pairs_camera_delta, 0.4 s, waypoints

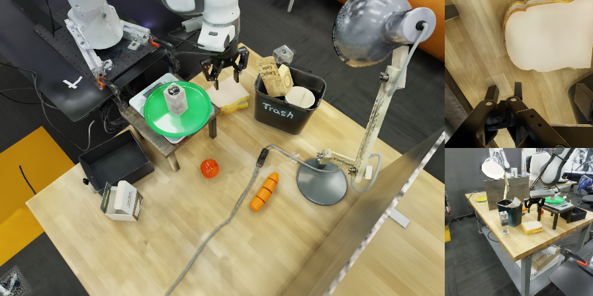R 11 -198 857, 6 56 82, 91 -37 19, 61. Camera 805, 0 -46 -89

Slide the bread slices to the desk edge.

position x=+16 y=+53 z=+35 rotation rx=+0.1 ry=+0.5 rz=-0.1
